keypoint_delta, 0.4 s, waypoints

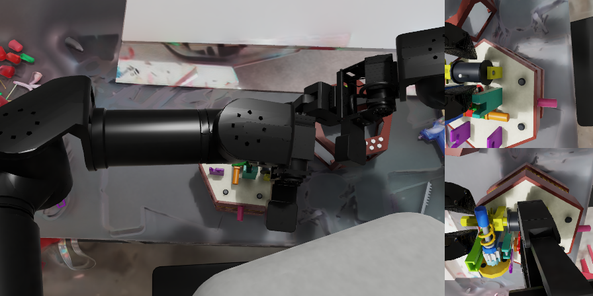R 113 756 303, -58 82 5, -81 -58 9, 23. L 101 757 221, -2 98 19, -99 -4 11, 39. Camera 914, 0 95 31, 100 0 0

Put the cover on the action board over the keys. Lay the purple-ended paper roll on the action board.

R501499502504503503497498504 L500500500496499500505500499
